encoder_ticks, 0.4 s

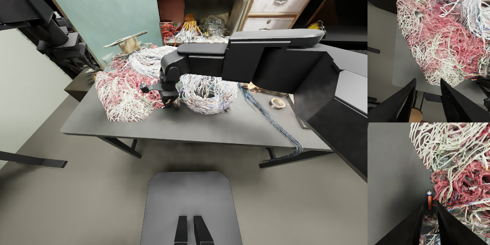R joints -78 2 94 -64 -71 45 61, 548 112 28, -9 25 -96, 94 34 0, 26. L joints 108 -59 -112 91 106 41 -71, 599 395 178, 17 2 -99, 19 -98 1, 49. Torso joints 140. Base. Camera 219 27 396, 51 1 -86, -1 -100 -1
1161,2070,3122,1314,1235,2561,2746,26,3282,1381,771,3084,3248,2509,1236,49,140,0,0,2048

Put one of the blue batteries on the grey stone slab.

1171,2067,3125,1325,1250,2569,2733,26,3282,1381,771,3084,3248,2509,1236,50,140,0,0,2048
